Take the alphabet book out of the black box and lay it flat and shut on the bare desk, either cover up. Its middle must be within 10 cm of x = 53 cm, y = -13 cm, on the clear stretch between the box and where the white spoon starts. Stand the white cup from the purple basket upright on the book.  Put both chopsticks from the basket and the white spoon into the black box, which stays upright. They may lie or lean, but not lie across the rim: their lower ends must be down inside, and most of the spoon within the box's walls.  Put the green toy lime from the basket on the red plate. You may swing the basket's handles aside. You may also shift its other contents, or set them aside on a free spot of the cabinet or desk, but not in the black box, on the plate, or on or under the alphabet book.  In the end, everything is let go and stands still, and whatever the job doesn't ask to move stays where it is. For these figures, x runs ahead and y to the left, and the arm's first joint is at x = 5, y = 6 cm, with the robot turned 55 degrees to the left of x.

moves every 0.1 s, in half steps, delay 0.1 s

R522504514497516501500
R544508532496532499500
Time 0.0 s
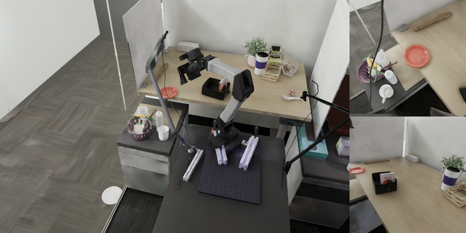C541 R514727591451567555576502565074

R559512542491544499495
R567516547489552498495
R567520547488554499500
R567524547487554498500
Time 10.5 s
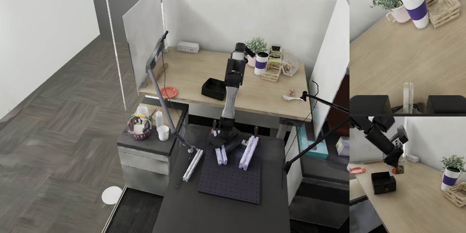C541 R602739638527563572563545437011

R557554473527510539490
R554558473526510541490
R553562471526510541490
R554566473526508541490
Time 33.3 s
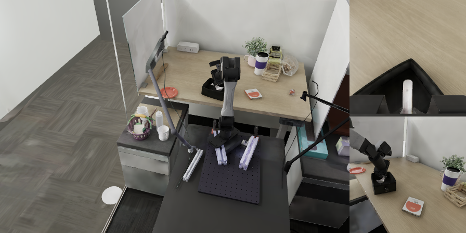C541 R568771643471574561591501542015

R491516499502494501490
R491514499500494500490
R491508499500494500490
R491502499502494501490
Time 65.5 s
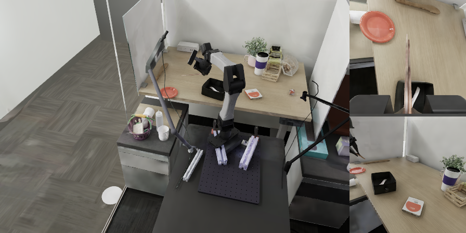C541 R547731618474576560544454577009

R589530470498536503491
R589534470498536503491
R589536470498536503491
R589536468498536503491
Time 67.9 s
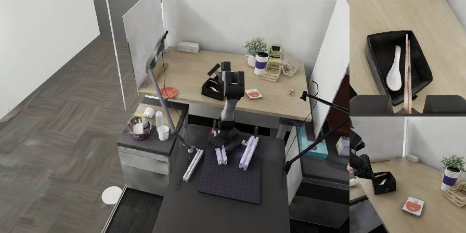C541 R579756616497567574572450548009

R494552477486502503491
R494548477487502501491
R494548477487502501491
R495548475486502503491
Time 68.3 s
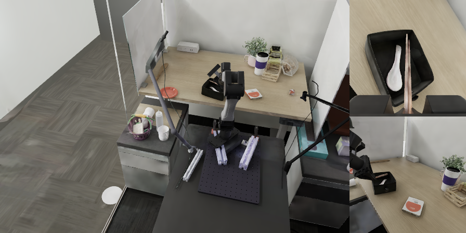C541 R579757616497567574572450548009

R495548475486502503491
R496538481487502501491
R496520488493502500491
R496508495
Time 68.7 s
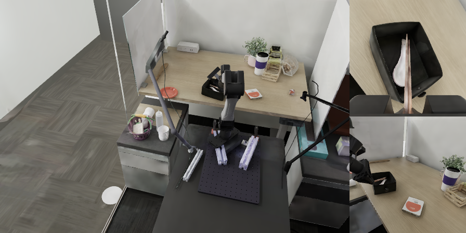C541 R579762614498571570573454550009

R498504496
hold
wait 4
R500500500500500500521
R500500500500500500521
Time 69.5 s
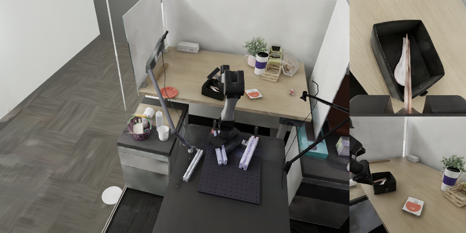C541 R579762613498572570574454550010

R500500500500500500519
hold
hold
hold
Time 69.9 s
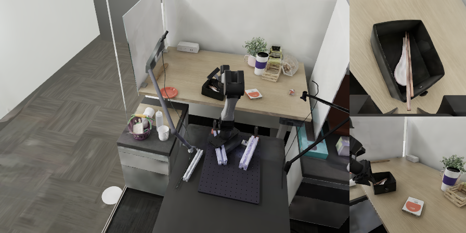C541 R579762613498572570574454550030

hold
hold
hold
hold
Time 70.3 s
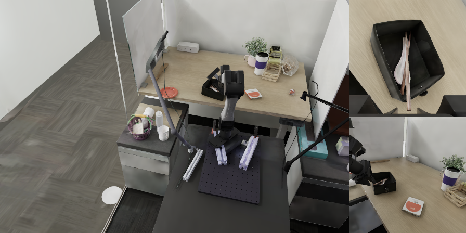C541 R579762613498572570574454550030

R500456493
R500414486
R473382504509508508500
R451358534524516514500
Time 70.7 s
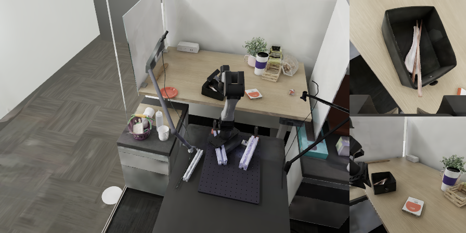C541 R578759607498579562574460554030

R428404532522524522500
R425456520511534527500
R443480513506532523500
R445486518504536527500
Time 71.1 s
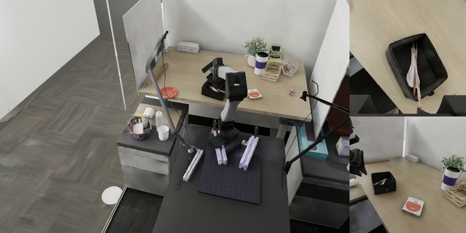C541 R565752609496576565582465546030

R438488521506538528500
R441484523507532526500
R436486524508534527500
R431486528509536530500
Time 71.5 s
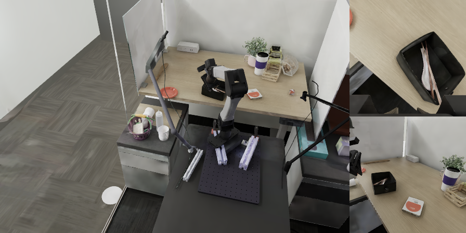C541 R556755609498577563590475534030

R435482529508530527500
R432486529507532529500
R425486529509534530500
R431484528510530528500
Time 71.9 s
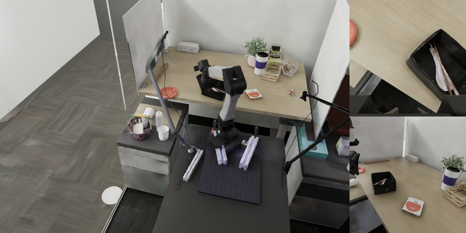C541 R545758610498578562596485522030

R428488529509532530500
R424490531508536532500
R430488530507530529500
R428494529506532531500
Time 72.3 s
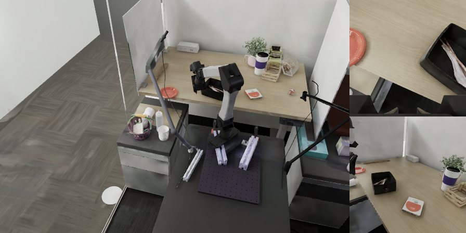C541 R534762610498579562599496509030

R422498530507534533500
R430496530509528530500
R432506527506530531500
R432514527507532533500
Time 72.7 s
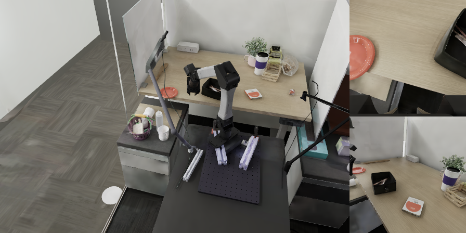C541 R525766610497578562600507496030

R439514527504528529500
R441524521502528530500
R439534519502530530500
R445532518503528528500
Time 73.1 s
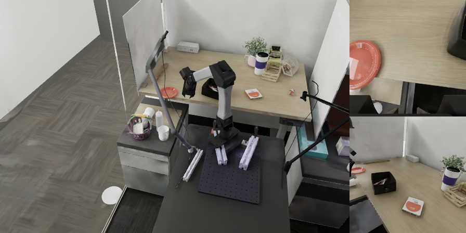C541 R516773612495578563596520483030

R448544516499532526500
R452554518497536527500
R466544516497530522500
R464544514497532522500
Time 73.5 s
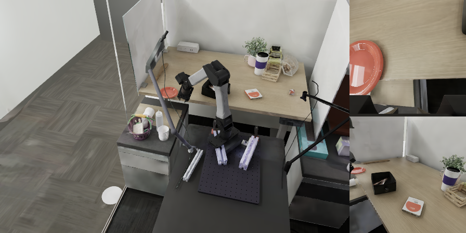C541 R509783612497579561590528468030

R457544517499534526500
R463538512498528521500
R464546507496530524500
R459546511498534528500
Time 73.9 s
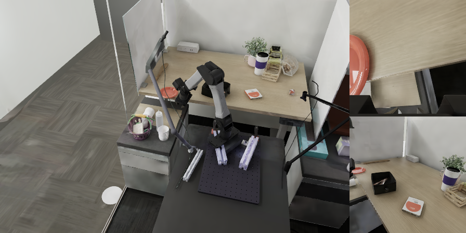C541 R505792612498581559582535455030

R458560506496536528500
R459568497491536528500
R461562498493536529500
R460556499494536530500
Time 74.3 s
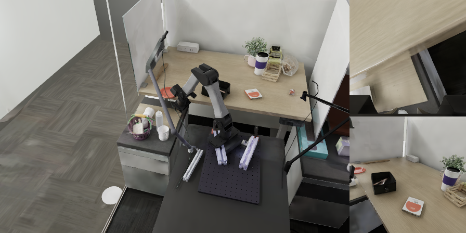C541 R501804609499583556569541441030

R460552499493534529500
R461554498493534529500
R459550504493530532500
R453546509495528533500
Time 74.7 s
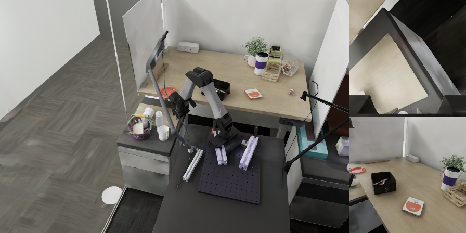C541 R498815607500585553554545429030

R450542517495524533500
R443538524497520534500
R438528538503514535500
R439522548506510535500
